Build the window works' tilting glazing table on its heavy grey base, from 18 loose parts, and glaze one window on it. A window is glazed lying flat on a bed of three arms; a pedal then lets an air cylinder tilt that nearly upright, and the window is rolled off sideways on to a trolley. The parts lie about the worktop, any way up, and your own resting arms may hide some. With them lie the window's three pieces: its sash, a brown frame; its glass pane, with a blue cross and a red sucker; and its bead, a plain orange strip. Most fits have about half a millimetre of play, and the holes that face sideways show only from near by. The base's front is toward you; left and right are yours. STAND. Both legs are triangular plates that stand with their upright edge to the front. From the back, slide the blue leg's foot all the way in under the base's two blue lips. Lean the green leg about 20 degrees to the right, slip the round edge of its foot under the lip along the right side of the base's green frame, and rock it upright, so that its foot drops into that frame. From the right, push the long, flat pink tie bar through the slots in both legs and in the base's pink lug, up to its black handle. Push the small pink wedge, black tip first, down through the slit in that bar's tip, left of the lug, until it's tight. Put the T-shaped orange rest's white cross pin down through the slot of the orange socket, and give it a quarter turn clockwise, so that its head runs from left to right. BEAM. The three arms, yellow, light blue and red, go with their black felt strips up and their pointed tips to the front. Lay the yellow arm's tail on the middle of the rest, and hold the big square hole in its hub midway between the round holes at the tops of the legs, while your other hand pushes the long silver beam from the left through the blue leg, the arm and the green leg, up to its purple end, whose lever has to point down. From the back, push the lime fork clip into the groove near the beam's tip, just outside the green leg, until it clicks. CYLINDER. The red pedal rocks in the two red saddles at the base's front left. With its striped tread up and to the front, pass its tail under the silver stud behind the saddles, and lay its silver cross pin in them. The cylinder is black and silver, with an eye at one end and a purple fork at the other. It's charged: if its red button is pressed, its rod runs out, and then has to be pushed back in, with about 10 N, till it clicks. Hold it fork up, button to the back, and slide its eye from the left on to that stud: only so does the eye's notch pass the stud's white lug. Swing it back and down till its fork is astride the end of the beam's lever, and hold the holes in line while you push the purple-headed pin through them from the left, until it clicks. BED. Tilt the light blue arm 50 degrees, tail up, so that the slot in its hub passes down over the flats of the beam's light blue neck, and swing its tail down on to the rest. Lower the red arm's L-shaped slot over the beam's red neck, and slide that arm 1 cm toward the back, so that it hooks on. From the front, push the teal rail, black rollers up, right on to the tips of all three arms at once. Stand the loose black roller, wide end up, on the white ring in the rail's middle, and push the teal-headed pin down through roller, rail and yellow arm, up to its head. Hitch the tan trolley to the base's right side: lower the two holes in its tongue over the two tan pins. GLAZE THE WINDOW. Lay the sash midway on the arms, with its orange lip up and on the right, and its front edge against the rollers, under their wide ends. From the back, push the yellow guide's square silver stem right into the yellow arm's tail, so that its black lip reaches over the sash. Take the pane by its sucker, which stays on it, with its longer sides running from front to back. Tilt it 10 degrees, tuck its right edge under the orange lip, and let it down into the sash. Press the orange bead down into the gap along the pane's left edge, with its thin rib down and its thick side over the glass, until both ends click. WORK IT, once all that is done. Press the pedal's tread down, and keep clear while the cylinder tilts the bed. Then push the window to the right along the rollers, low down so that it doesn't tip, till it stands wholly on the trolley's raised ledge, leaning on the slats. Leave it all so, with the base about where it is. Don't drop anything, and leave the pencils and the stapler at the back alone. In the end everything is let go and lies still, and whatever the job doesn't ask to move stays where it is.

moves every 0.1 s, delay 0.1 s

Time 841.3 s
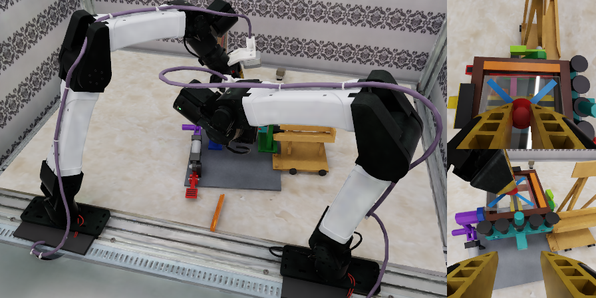C543 R501641425520560578597499476045 L505644456557582493494495400016

L499501497506500501490
L499500497505500501490
L499500497505500501490
L499500497505500501490
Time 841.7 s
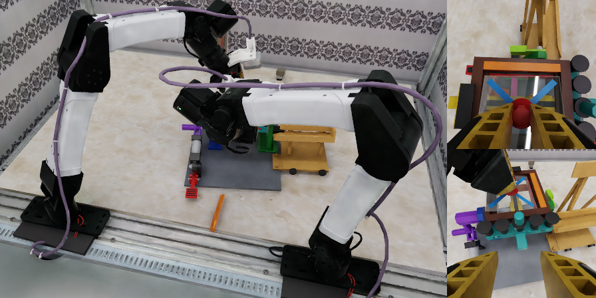C543 R501641425520560578597499476045 L505644456557582494494497400016

L499500497504500501490
L499499498
L499499498
L499499498
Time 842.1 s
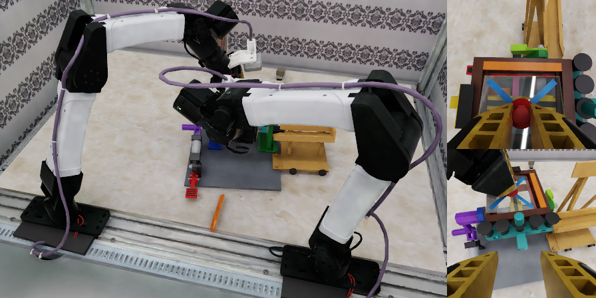C543 R501641425520560578597499476045 L505645456557582497494500400016

L499499498
L499499498
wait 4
L502499499
L504500499500501499490
L505500499
L507500499
L509500500
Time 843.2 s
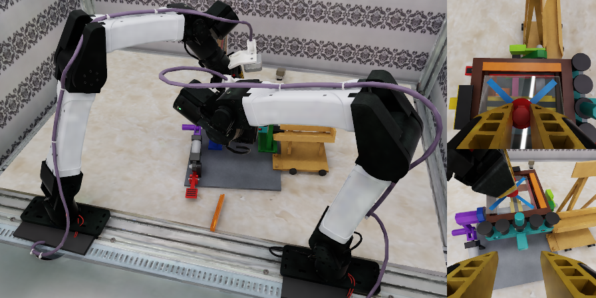C543 R501641425520560578597499476045 L505645455557582497494501400016

L510500500500501498490
L510500501
L509500501
L509500501
L509500502
L509500502
L509500501
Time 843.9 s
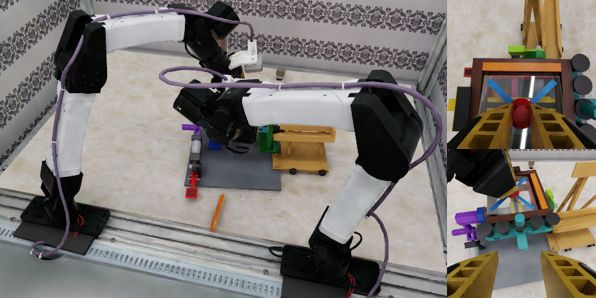C543 R501641425520560578597499476045 L506644455557582497494501400016

L508500502
L507501502
L505501502
L503501502
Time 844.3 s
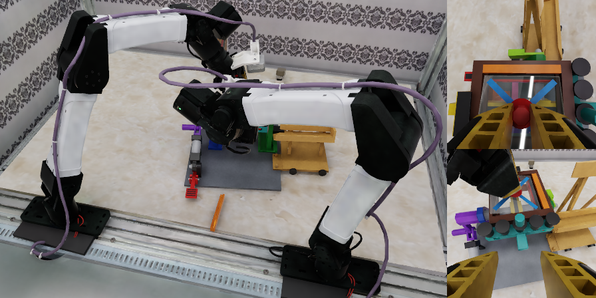C543 R501641425520560578597499476045 L507644455557582497493502400016

L502500502
hold
hold
hold
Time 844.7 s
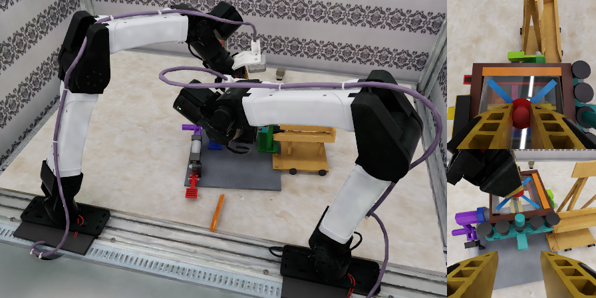C543 R501641425520560578597499476045 L508645455558582497492501400016

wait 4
L500500500
L500499498499499499490
L500499500
L500499501500499498490
L500500501500500497490
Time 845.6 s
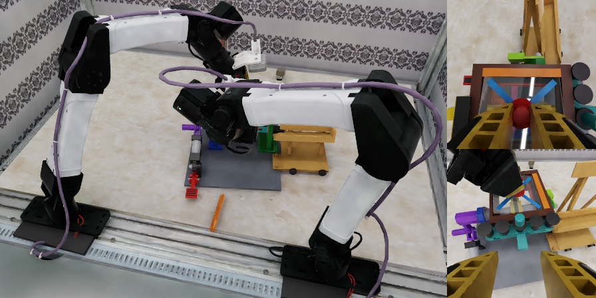C543 R501641425520560578597499476045 L508644455558581496493500400016

L501500500500500497490
L500501499
L499502499500500498490
L499502499500500497490
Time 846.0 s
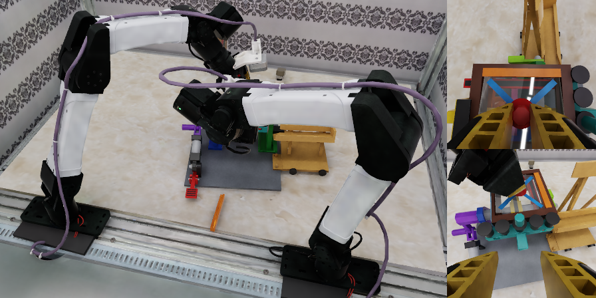C543 R501641425520560578597499476045 L509644455560580496493500400016

L498502499
L497499499
L494499499
L493498499
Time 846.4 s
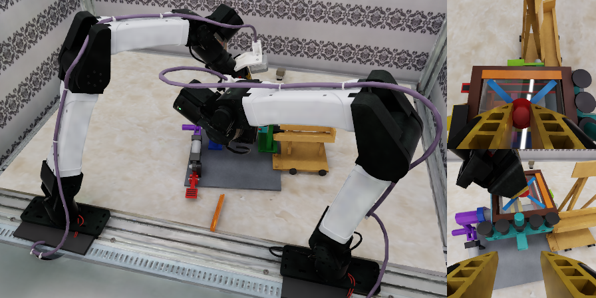C543 R501641425520560578597499476045 L511645455563578495492500400016

L493498499
L493498499
L493498499
L494498499
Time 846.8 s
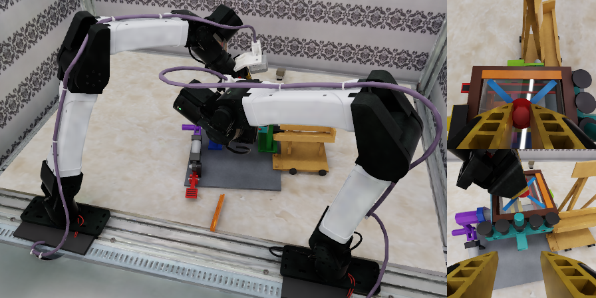C543 R501641425520560578597499476045 L510645455563577495492500400016

L495498499
L495499500
L496499500
L497499499
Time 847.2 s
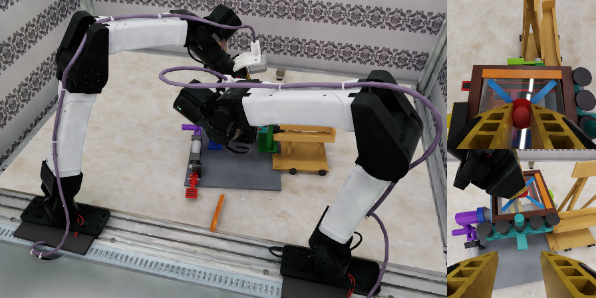C543 R501641425520560578597499476045 L510645455562578496493501400016

L498499499
hold
hold
hold
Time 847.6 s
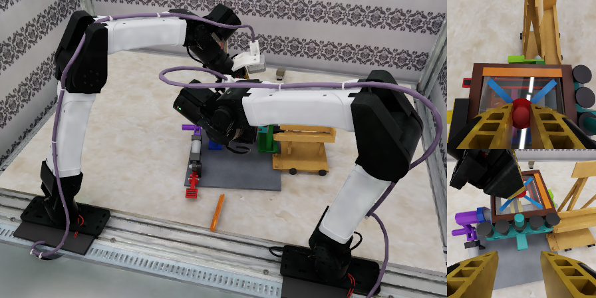C543 R501641425520560578597499476045 L509645455562579496493501400016

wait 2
L500500499500500499490
L500501499500501498490
L501500500500501496490
L504500500500502495490
L506501500500502494490
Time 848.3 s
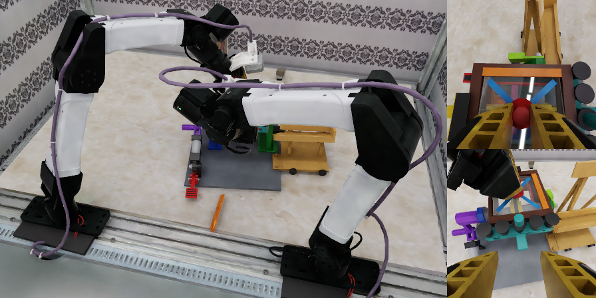C543 R501641425520560578597499476045 L508645455562578497494501400016

L507501500500502494490
L506501500500502494490
L506502500499502494490
L505503500499502494490
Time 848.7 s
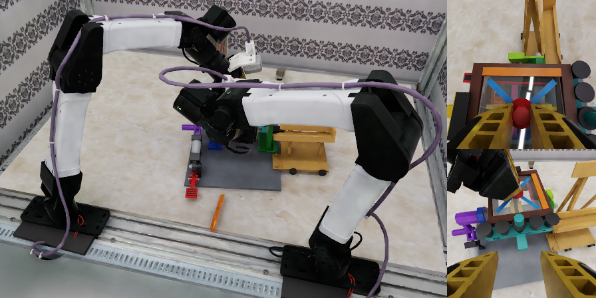C543 R501641425520560578597499476045 L507645455565576497493501400016

L505503500499502495490
L504503500499501495490
L503504499499501496490
L500504500499501496490
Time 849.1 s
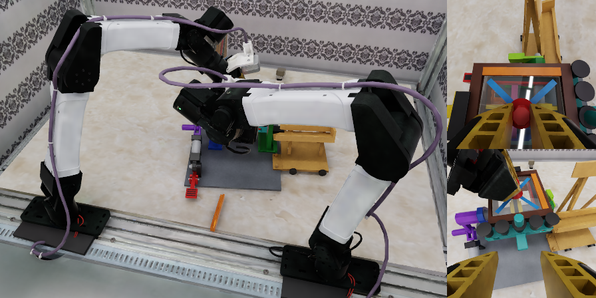C543 R501641425520560578597499476045 L507646455566575496493501400016

L498504500499501497490
L496504500498501498490
L496504500
L498504500
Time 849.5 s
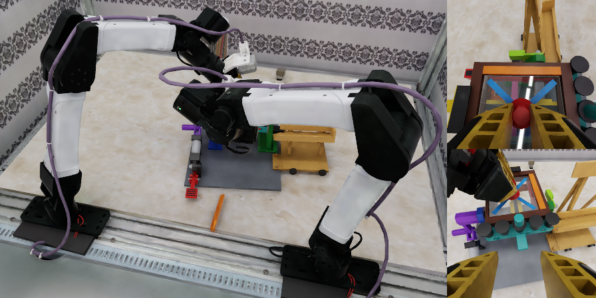C543 R501641425520560578597499476045 L505646455567574497494501400016

L500503500
L502503500
L502503500
L502503500
L502503500
L502503500
